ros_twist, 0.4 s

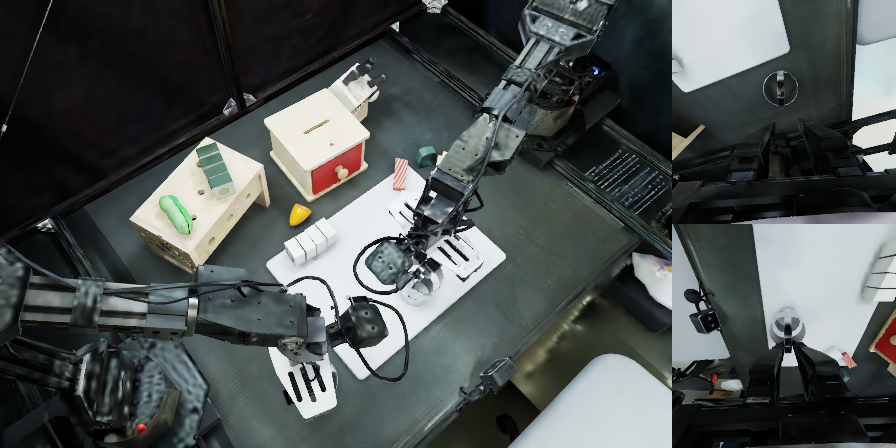R -128 -3 127, -1 -1 -100, 100 0 -1, 11. L -138 264 126, 0 0 -100, -96 29 1, 32. Camera -305 331 833, 39 -33 -86, -63 -77 0

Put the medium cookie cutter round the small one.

right_twist: {linear: {x: -0.006, y: 0.000, z: -0.037}, angular: {x: 0.00, y: 0.00, z: 0.00}}
right_gripper: {position: 0.000}
left_twist: {linear: {x: 0.000, y: 0.000, z: 0.000}, angular: {x: 0.00, y: 0.00, z: 0.00}}
left_gripper: {position: 0.032}
